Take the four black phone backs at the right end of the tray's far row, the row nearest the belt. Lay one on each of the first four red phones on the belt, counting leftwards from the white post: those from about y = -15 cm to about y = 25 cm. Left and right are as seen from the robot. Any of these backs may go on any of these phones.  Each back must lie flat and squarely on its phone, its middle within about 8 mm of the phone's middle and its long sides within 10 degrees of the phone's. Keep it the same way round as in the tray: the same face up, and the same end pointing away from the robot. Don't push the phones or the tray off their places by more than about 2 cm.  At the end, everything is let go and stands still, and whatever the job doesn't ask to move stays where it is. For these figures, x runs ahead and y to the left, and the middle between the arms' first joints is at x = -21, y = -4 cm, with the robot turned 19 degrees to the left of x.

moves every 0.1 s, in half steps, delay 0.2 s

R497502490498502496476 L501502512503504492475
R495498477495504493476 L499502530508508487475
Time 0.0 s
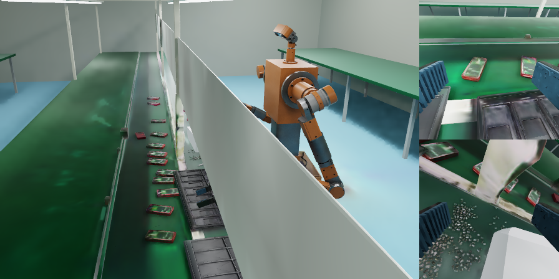C521 R485689774421561490460462584088e605676818 L488688580407536492490498600088e632683592

R489496452492508485485 L494502552515514478485
R486500432489514477495 L496506570520520466495
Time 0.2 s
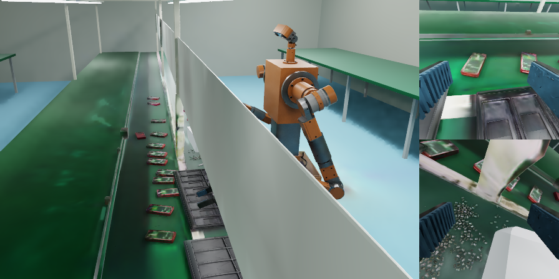C521 R485690772423563491460464584069e601678814 L488689582409542495492496600068e629683589

R481496415487514476500 L493500578520522462500
R478496411487514476500 L493500578521522460500
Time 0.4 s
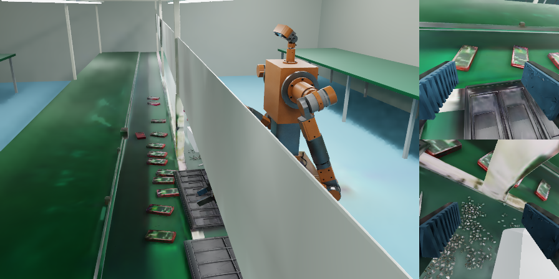C521 R484691766430571493462470587066e592682804 L489691590416554505498488599065e621684583

R476498407487514476500 L488496583520518464500
R477498403487512476500 L488498587516516464500
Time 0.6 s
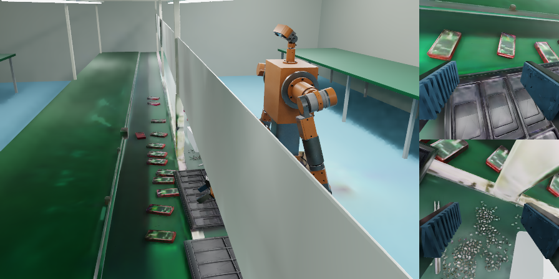C521 R482692757437577494464478591065e581685791 L489692598427566516503479598064e609684577

R479500401486510478500 L487498597512510465500
R479502399488510481500 L486500601506504466500
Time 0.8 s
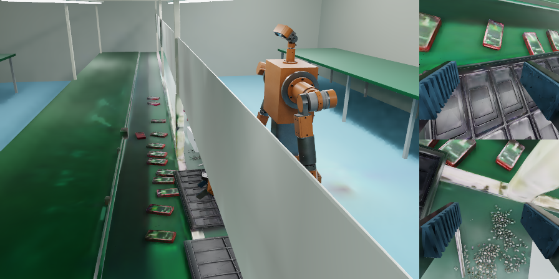C521 R480693747445583494467485593065e571686779 L489692607439575525505472596064e595684577

R480506395490510483500 L488502609497498472500
R478508393492508485500 L491508612489492473500
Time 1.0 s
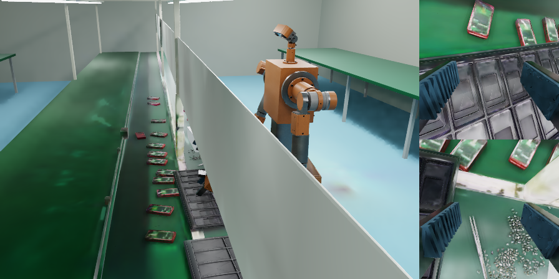C521 R478694737452587493470491595065e564684769 L488693617450582527501470595064e583683583

R482508395493504489500 L491506612482486480500
R483508405495504493500 L492508610476482485500
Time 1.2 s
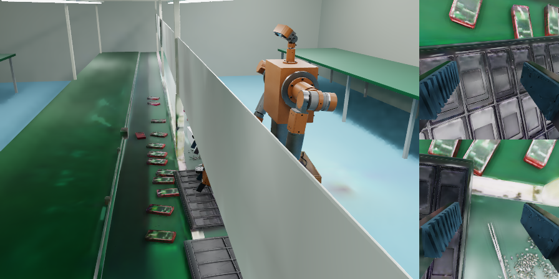C521 R476696726457590492473495596065e560682759 L488695628459589521494474596064e573681593

R485506422494502495500 L493506596475484487500
R489506436 L495502582477486491500
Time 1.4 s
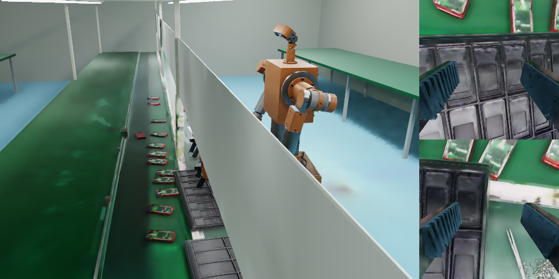C521 R475697716460591492474497597065e557679752 L487696639464593509484484598064e566679605

R493516459498502500500 L495508566485490494500
R497526477 L496514550489494495500
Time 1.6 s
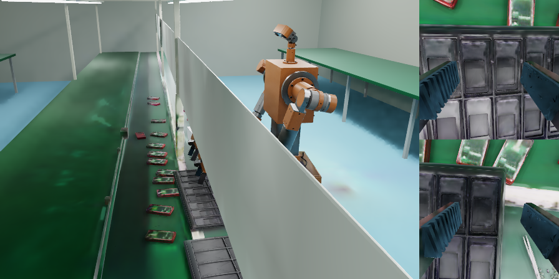C521 R473698709461592491474498597065e556678748 L486697647467595498477494597064e562676615

R497524490 L497522526494498497500
R500522498 L499530512
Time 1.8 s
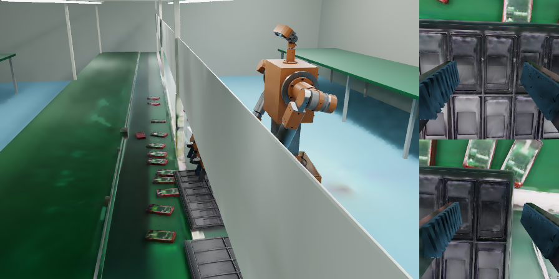C521 R473701706461591491474499597065e557677747 L486699651470595493474499596064e561674620

R500520500 L499530506
R500516500 L499522506
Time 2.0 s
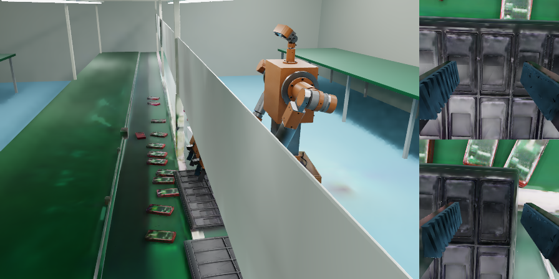C521 R473703705460591491474499597065e558678747 L485701653469595492474499597064e561674621

R498510500 L499514506
R498506500 L500510504
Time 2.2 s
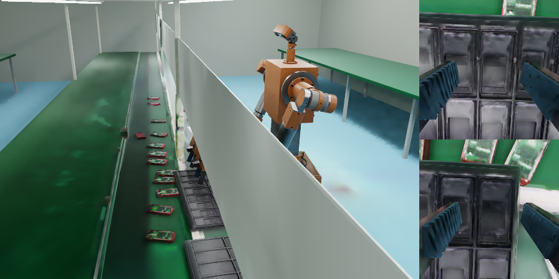C521 R473705705461591491474498597065e559678747 L486704653470595492474499597064e562675620

L500504504
L499500506
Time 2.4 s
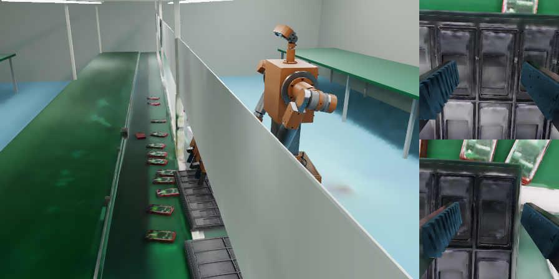C521 R473706705461591491474498597065e559678747 L486705653470595492474499597064e562675620

L499500506
L499500506
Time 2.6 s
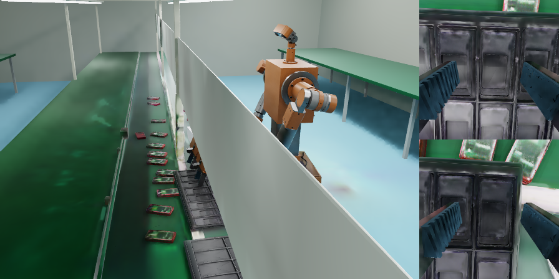C521 R473706705461591491474499597065e559678748 L486705653470595492474499597064e563675620

hold
hold
hold
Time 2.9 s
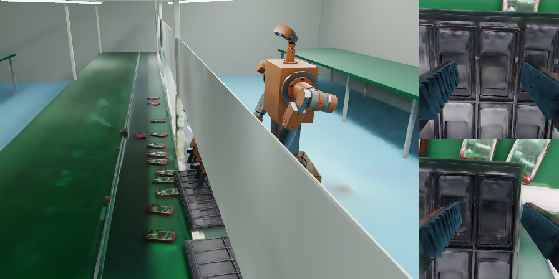C521 R473706705461591491474499597065e559678748 L486706653470595493474499597064e563675620

R498510502498502500460 L496512502500502500460
R498524502498504500460 L492526503500504500460
R498534504500504498462 L489536505500504500462
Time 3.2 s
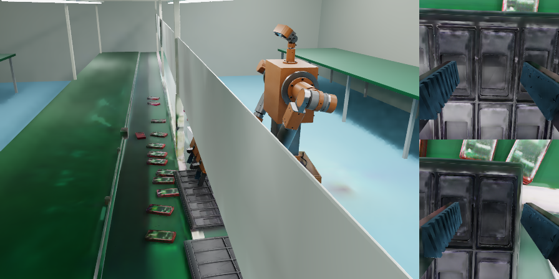C521 R472707705460591490475500597054e560679748 L485706654469595493475499597054e563675620

R497538506502506498474 L489542505500506500474
R499534506500504500487 L496538504498504500486
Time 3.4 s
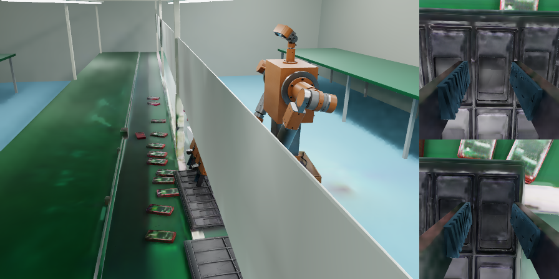C521 R472710705461591490476500597030e561679748 L484710654469595493476499597029e563676619

R502532504500502500495 L500534504498502500495
R500526504 L502528504
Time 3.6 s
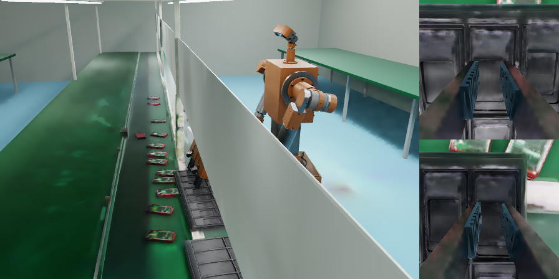C521 R472714706460591491478500598019e562680749 L483714655469595494478499598018e564676618

R500520502 L502520502
R500514502 L502512502
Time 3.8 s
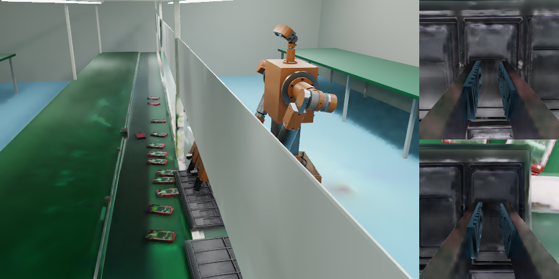C521 R472717706460591492479500598017e563680749 L483717655469595494479500598017e565677618

R502508502 L502508502
R500504502500500500521 L502504500500500500521
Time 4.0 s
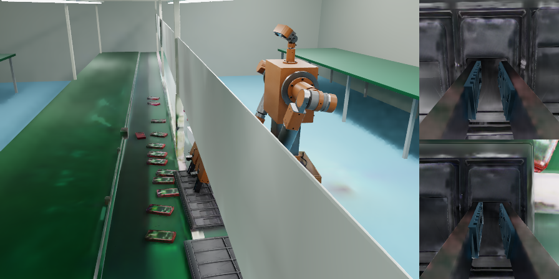C521 R471719707460591492479499598017e563680750 L483719656469595494479500598016e565677618

R500502500500500500522 L502502500500500500521
R500500500500498500513 L500500500500500500512
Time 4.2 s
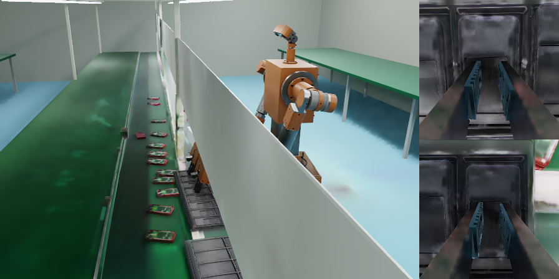C521 R471719707460591492479499598025e563680750 L483719656469595494479500598025e565677618

R500500500500500500510 L500500500500500500510
R500500500500500500510 L500500500500500500510
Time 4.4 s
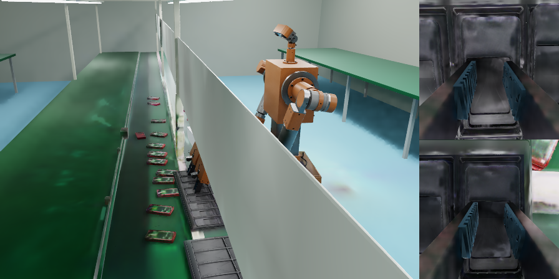C521 R471719707460591492479499598027e563680750 L483719656469595494479500598026e566677618

R500500498500500500510 L500500500500500500510
R500490500500500500510 L500492500500500500510
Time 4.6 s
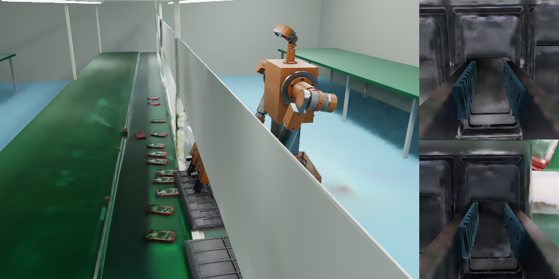C521 R471719707460591492479499598027e563680750 L483719656469595494479500598026e566677618

R500478500500500500510 L500484498500500500510
R487468505500502500510 L494476497500500500510
R477462507500504500510 L491468495500500500510
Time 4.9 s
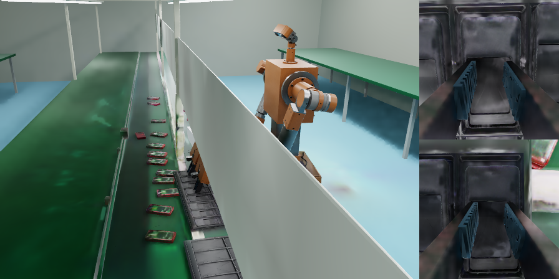C521 R472718707461592492479499598027e563680750 L484719655470595493479501598026e565677618

R445472522504512500510 L474474483502502500510
R420486533506518501510 L461484473502502500510
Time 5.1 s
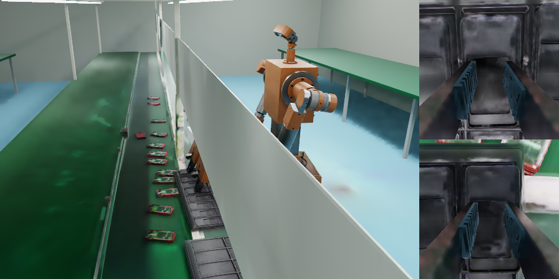C521 R470714708461592493480499598027e559679749 L483716654470595492478501598026e564676618

R401488541506520503510 L440486457500502500510
R388490546506522501510 L424488445498504500510
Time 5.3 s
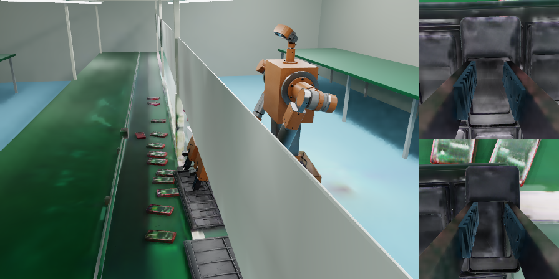C521 R462712712461592498487497599027e553676748 L479713652470595494479499598026e561675617

R388490546506524501510 L430490446498504500510
R390490544508522501510 L439490455500504502510
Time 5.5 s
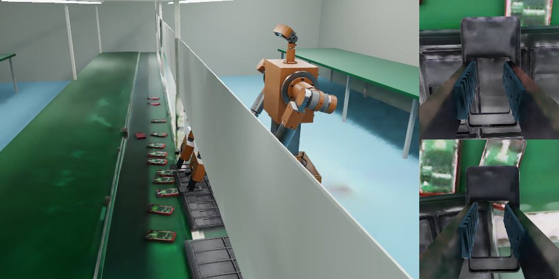C521 R450712716461592503495495600027e544672748 L471713646470595495481500598026e556673614

R411492536506518501510 L452494464500502502510
R426490530504516500510 L461494469500502500510
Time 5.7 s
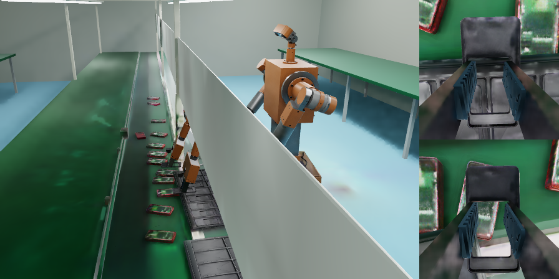C521 R438711721461591509504492600027e535667747 L465712642469595495483500599026e552670611

R449492520504510500510 L472496479500502500510
R466494514502506500510 L481496486500500500510
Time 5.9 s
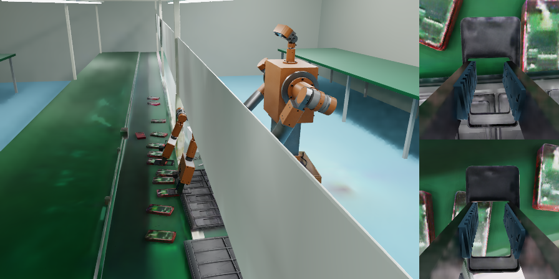C521 R430711725461591513510490599027e528662747 L461711638469595496484499599026e549669609

R479496510500504500510 L489498493500500500510
R489500505500502500510 L493498495500500500510
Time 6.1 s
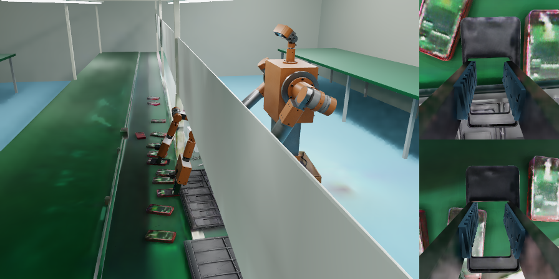C521 R426710726461591515512489599027e524660748 L459711637470595496484499599026e547668608

R494498501500502500510 L498498498500500500510
R498498502502502500510 L500500500500500500510
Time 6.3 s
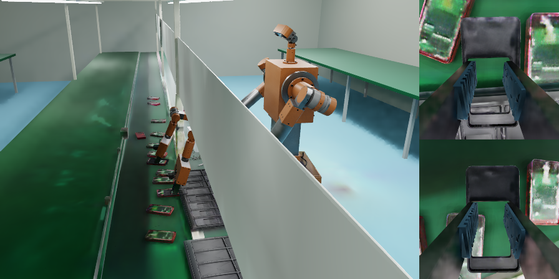C521 R425710727461591515513489599027e523659748 L458711636469595496484499599026e547667608

R500498500502500500510 L500500500500500500510
R500500498500500500510 L498500500500500500510
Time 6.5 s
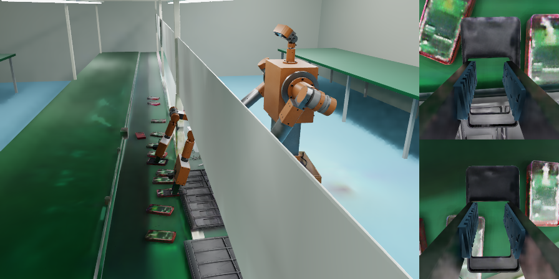C521 R424710727462591516514489598027e523658748 L458711636469595496484499599026e546667608

R500500500500500500510 L498500500500500500510
R500500500500500500510 L500500500500500500510
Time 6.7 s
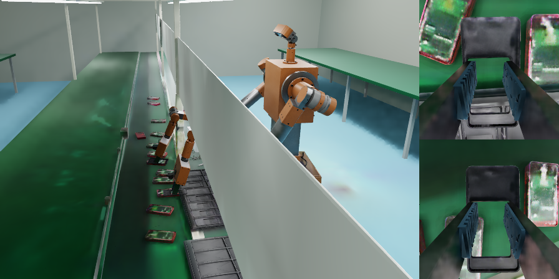C521 R424710727462591516514489598027e523658748 L457711636469595496484499599026e546667608

R500500500500500500510 L500500500500500500510
R496500518504500500510 L492502517500500502510
R492502537508502499510 L484504534500500504510
R486506571516504498510 L471508563499500506510
R479506594523504497510 L460512586499502506510
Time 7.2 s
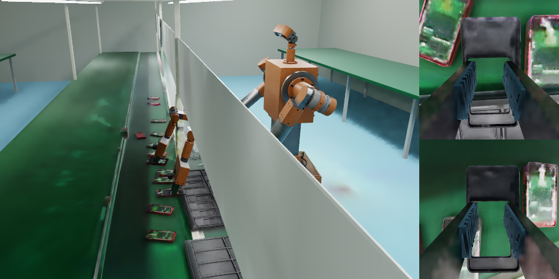C521 R424710731462591519515486598027e522658749 L456712639468595495484500599027e546666611

R480504586521504496510 L465512579497502506510
R484502573516504498510 L473510561498500504510
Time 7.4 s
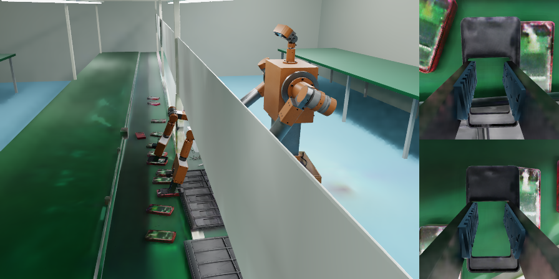C521 R422711741463589527516478596027e520657752 L451713648466594495485500599027e544664616

R488512549510502499510 L482520538500500502510
R491524529506502499510 L486528519500500502510
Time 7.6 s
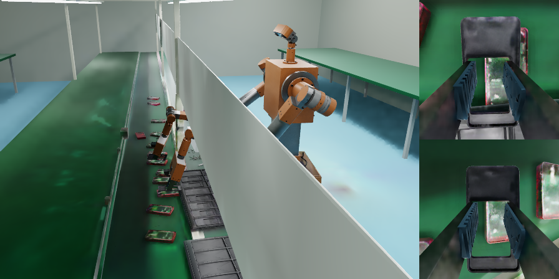C521 R420711749465587533517471594027e518656754 L448714655464593494485500599027e541661620

R494524513502502498510 L501526508500500502510
R496520504500500500510 L514518504500500500510
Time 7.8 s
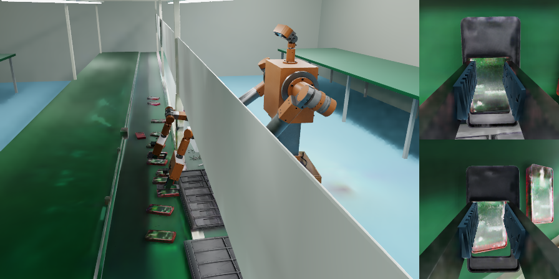C521 R419714753466587536518469593027e517656756 L446717658463593495485500599027e541659622

R498516500500500500510 L512510501500500500510e503506488
R500512500500500500510 L508504501500500500510e499504488
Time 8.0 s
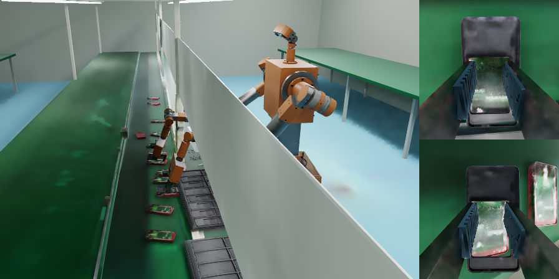C521 R418715753465587536518469593027e516655756 L447719658463593494485500599027e541660622

R500504500500500500510 L500500496500500500510
R500500502500500500510 L493500495500500500510
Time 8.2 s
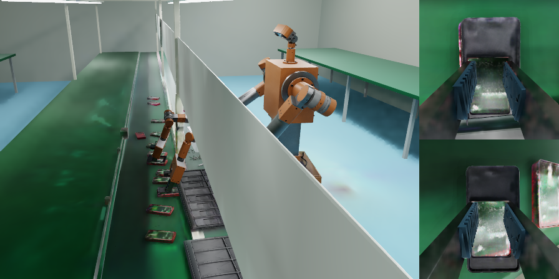C521 R418717753465587536518469593027e516655756 L448719658462592494485500599027e542660621

R500500500500500500510 L493500495500500500510
R500500500500500500510 L496498496500500500510
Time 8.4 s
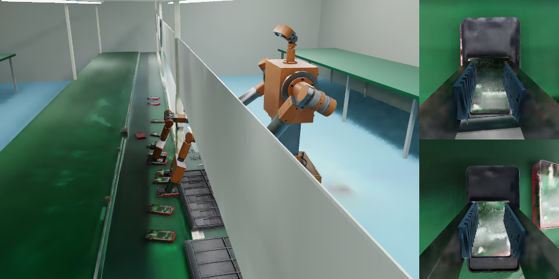C521 R418717753465587536518469593027e516655756 L448719658463593495485499599027e541660621

R500500500500500500496 L498500498500500500496
hold
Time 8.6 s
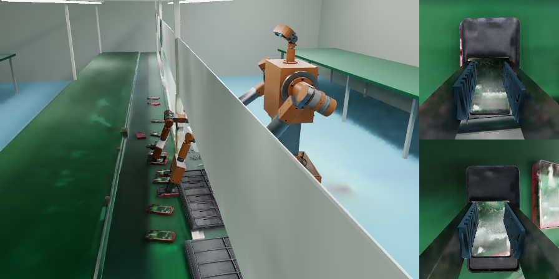C521 R418717753465587536518469593027e516655756 L448719658463593495485499599027e541660621

hold
hold
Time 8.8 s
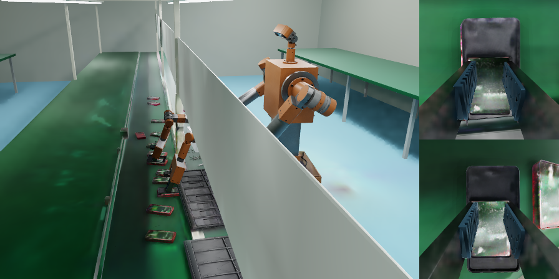C521 R418717753465587536518469593024e516655756 L448719658463593495485499599024e541660621

hold
hold
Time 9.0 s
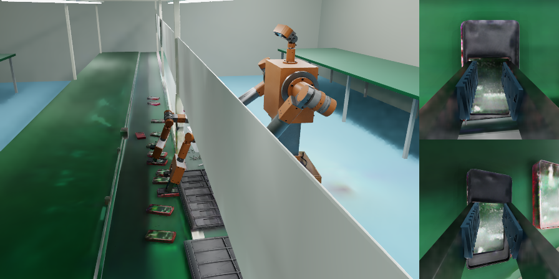C521 R418717753465587536518469593024e516655756 L448719658463593495485499599024e541660621

R500486500 L500492500
R500474500 L500486500
R509466489498498500500 L500478500
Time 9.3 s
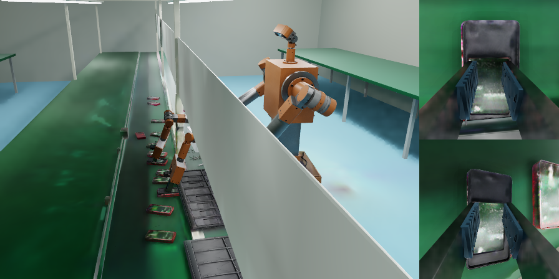C521 R418716753465587536518469593024e516655756 L448719658463593495485500599024e541660621

R519464478496496500500 L502472498
R542478452494490499500 L505470493500502502500
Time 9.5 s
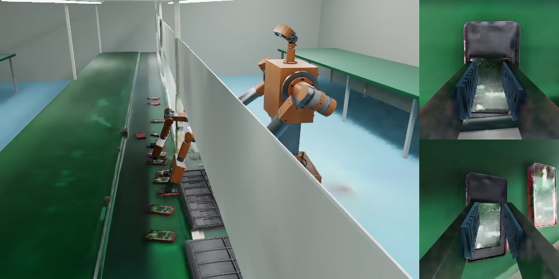C521 R419712753465587536518469593024e517656756 L448717657463593494485500599024e541660621

R564492431490486497500 L508472487500504504500
R578496416489484495524 L517480474501506506540
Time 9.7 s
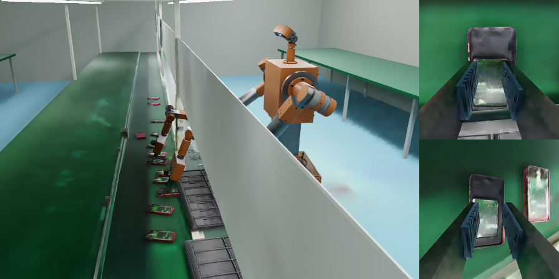C521 R422709749464588533515471594024e520658755 L448713657462592494485500599024e541660620

R587500409489482495524 L524488465501506508540
R585496405486482496514 L534490452501508512540
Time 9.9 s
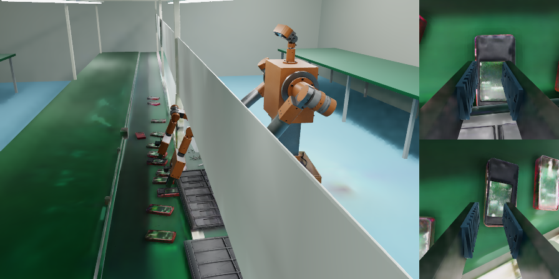C521 R431708740465590527509475596034e526662752 L449710654460591496487499599034e543663617

R587496407487482494500 L541490440499512512540e551548423
R587494407487482494500 L543490437498512514529e554544418
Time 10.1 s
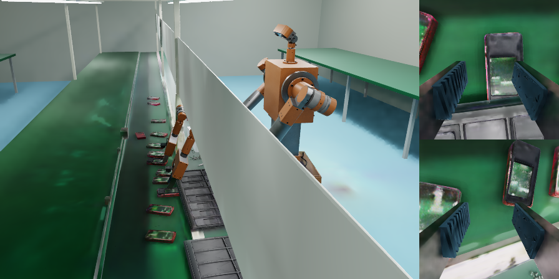C521 R440708729465591520502480598048e532666749 L452709649455589497491498600058e547668611

R587492407487482494500 L544492431498512514517
R587490409487482494500 L546490435500512514500
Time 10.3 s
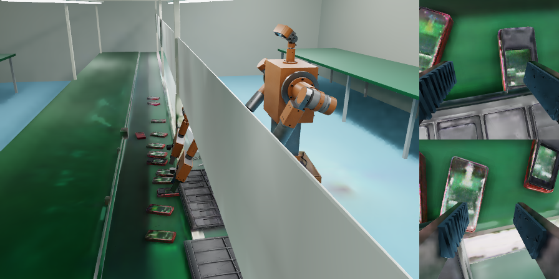C521 R450707719465593513494485599048e538669745 L457707642451587498495499600083e553672602

R587488409486484496500 L544492435500512514500
R578488418488484497500e555506460 L541494442499512510500
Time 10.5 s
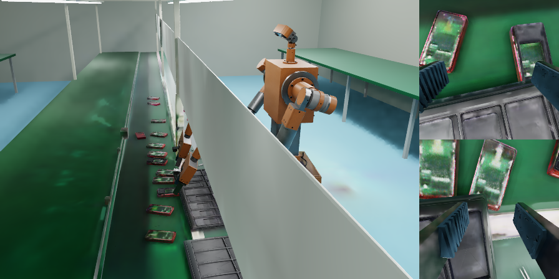C521 R459706709467594505487490599048e544670742 L461706635446584501500499600087e560676593

R569490427491486495500 L536492448499510510500
R553496442492490497500 L529494455499508510500
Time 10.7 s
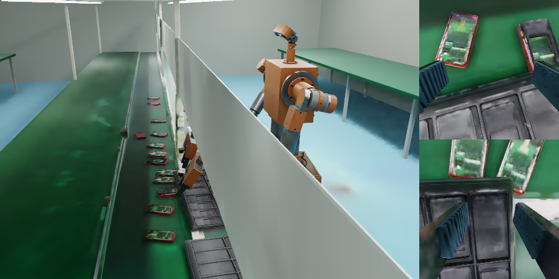C521 R468705700468595499481495598048e550671738 L466705629442582503505499600087e566678585

R539504460494492499500 L525496461499506508500
R523520478 L519496472501504506500
